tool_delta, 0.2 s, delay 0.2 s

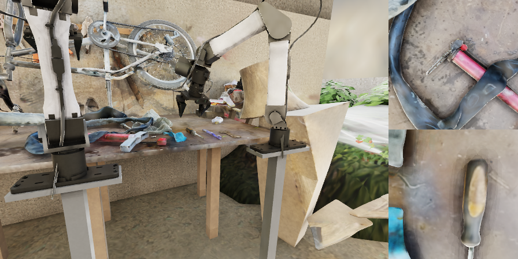R -16 112 805, -22 93 29, 89 7 45, 88. L -424 -96 637, -18 88 45, 92 -2 40, 94. Camera 207, 0 22 98, 100 0 0

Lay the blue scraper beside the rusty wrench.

R475468470519484482501 L500500500
